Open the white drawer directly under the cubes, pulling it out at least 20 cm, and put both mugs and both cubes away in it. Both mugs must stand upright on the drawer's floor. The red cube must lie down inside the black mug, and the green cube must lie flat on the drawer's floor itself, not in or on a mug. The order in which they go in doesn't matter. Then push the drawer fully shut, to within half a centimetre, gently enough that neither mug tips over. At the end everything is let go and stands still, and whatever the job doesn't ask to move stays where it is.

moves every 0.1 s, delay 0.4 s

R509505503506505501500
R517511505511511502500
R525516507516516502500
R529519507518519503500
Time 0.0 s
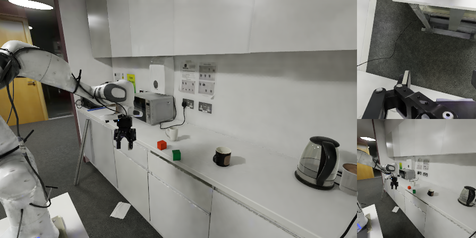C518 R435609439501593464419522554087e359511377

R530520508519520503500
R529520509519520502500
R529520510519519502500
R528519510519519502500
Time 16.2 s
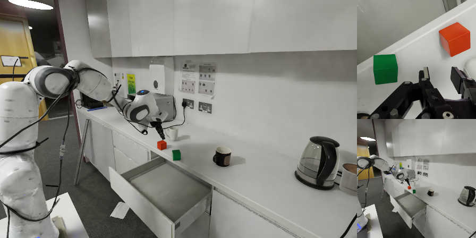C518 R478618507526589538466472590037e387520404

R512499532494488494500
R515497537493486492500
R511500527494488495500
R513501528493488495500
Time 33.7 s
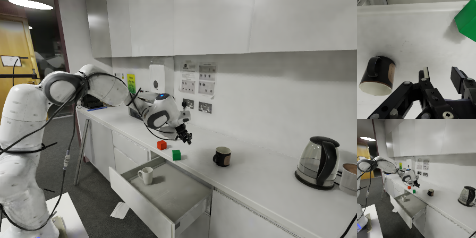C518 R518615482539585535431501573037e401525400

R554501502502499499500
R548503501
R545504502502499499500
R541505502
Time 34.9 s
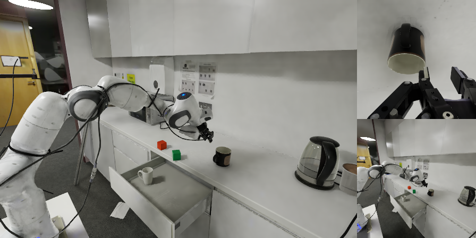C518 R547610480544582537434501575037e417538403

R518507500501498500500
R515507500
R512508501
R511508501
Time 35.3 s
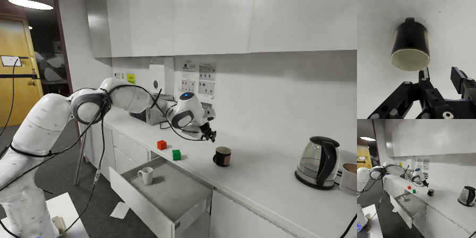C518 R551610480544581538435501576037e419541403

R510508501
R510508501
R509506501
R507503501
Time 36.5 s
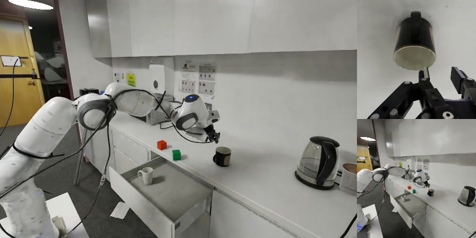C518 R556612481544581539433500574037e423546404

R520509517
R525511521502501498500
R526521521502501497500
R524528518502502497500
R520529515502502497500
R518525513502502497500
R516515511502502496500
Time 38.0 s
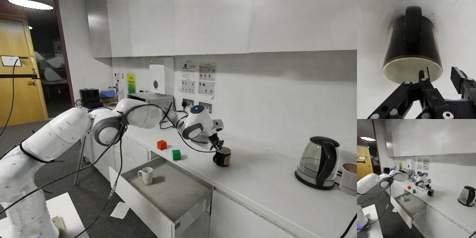C518 R563626487544580542433498574037e430562409

R505502504501502496500
R505500504501502496500
R505499504500501497500
R504499504500501497500
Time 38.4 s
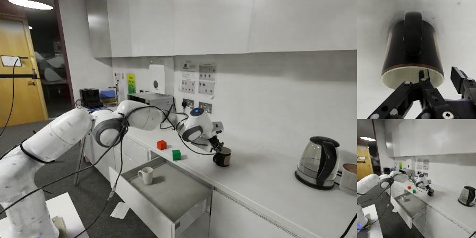C518 R563629488544580541433498574037e431563409

R504499504500501497500
R504500504500501497500
R503501502
R503501500
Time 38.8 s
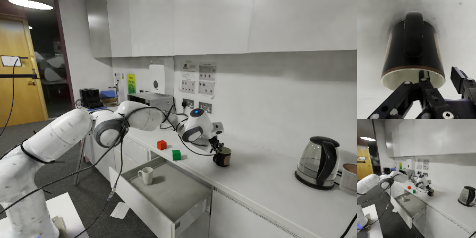C518 R564629488544579542433498575037e431564409

R502500499
R502499498
R501499498
hold
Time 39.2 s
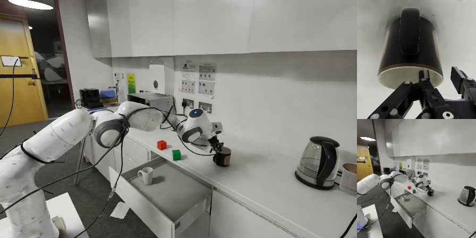C518 R564629489546578542433499574037e431564410

hold
hold
hold
hold
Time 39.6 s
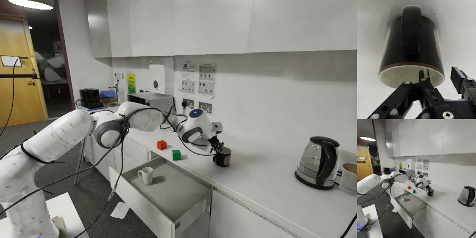C518 R565629489547578542434500575037e431565410

hold
R499500500500500501463
R499500500500500501463
R499500500500500501466
R499500500500500500476
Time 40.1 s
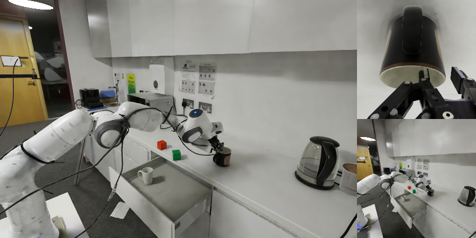C518 R565629489547578541434500575037e431565410

R499500500500500500486
R499501499500500501493
R499501499500500501493
R499501499500500501494
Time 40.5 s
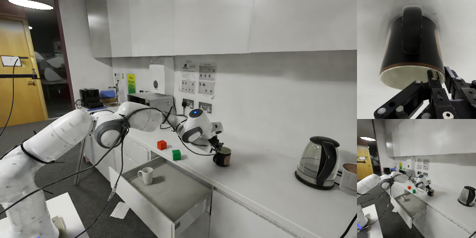C518 R565629489547578541434500575014e431565410

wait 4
R492483496500501501493
R484466492
R468450484500503500493
R453438476500504500494
R457448478499503500494
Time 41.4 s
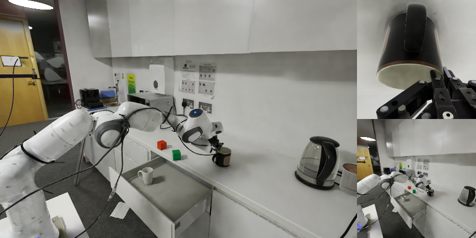C518 R565629489547578541434500575006e431564410

R453457475499503499493
R452466475500503499494
R450471474500504498494
R458475479500503498494
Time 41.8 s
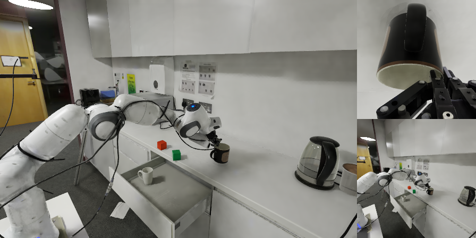C518 R562622487547578541436499577006e428557408

R455477478500503497493
R452477477501503497493
R448478475501503497493
R454480480501502497493
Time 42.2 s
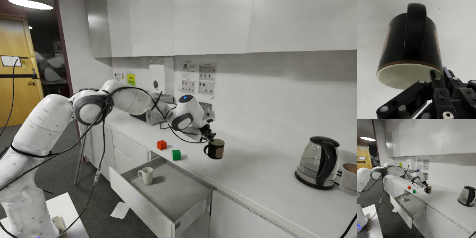C518 R551611480547580538439499579006e418540404

R452486479501502497494
R451492478501503496493
R448498477501503496494
R456497481501502496494
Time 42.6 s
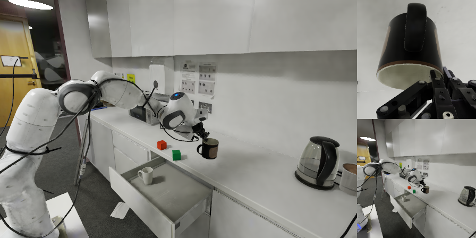C518 R541608474548580536441499581006e410531400

R457503483501502496493
R460509483502502496493
R459516483502503496494
R466512487502502496493
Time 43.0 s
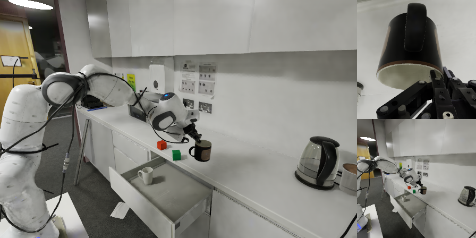C518 R531609468549580534444499583006e402524397

R469515489501502496493
R472518491501502495493
R472523491501502495494
R477517493501501495494
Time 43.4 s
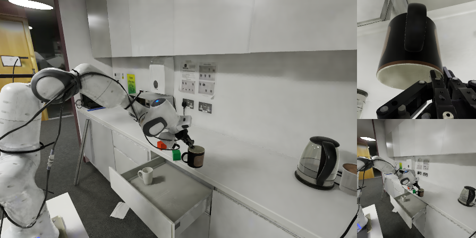C518 R523615464549580533446499584006e397521395

R481520494501501495494
R485524495502502495493
R486531497502502495494
R489525500502502495493
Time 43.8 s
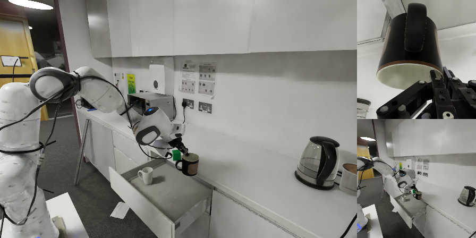C518 R515626460550581531448499586006e396521395

R491527501502502495494
R492528502502502495494
R492532502502502495494
R494524502502502495494
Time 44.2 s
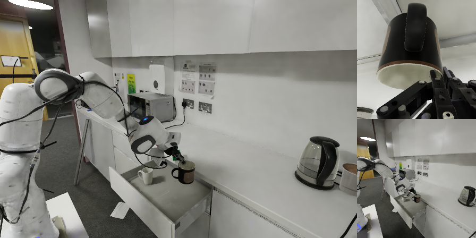C518 R510636457551581530451499587006e399522396

R495526503502502495494
R496527504502502495494
R496531504502502495494
R498523505502502495494
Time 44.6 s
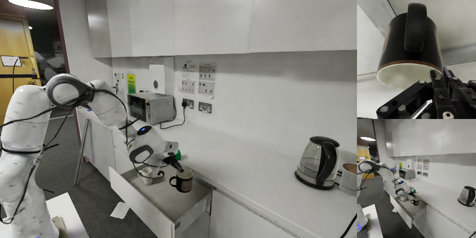C518 R508648456552581528453499588006e404527400

R500524506502502495493
R503522508502502495493
R505521508502502495494
R505518508502501495494
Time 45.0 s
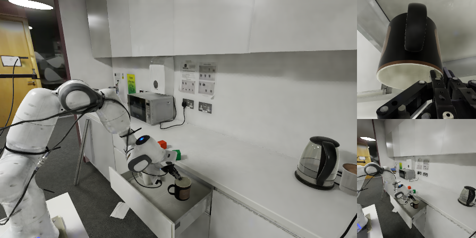C518 R507659455553581527455499589006e410532403

R506511508502501495494
R506507508502501494494
R506502508502500494494
R505500508502500494494
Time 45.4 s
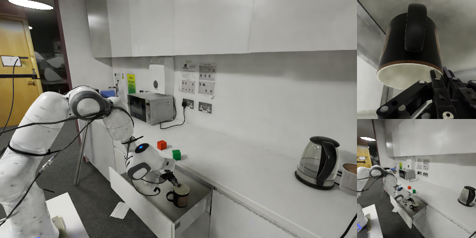C518 R505671454553581526457499590006e415539407

R504498507501500495494
R504497507501500495494
R503498507501500495493
R502501506501500495493
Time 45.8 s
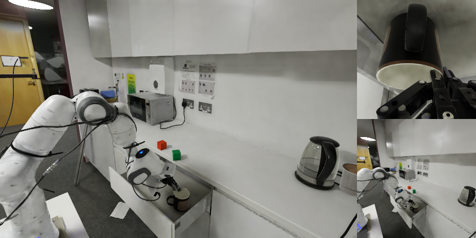C518 R505677454553581525458499591006e419544409

R502502505501500496494
R501501504501500496494
R501501504501500497493
R500501503
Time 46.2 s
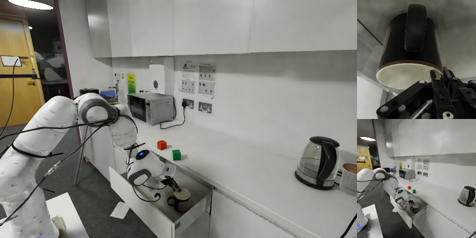C518 R506678455554580525458499591006e420545410

R499501503
R499501503
R499501503
R499500503
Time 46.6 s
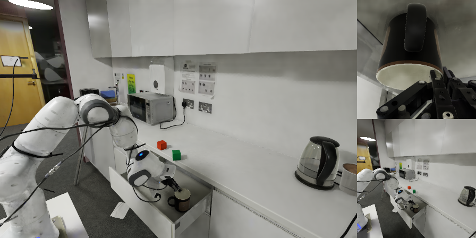C518 R507679455555579526458499591006e420546410

R499501503
R499501503
R498501503500499499525
R498501503500499499525
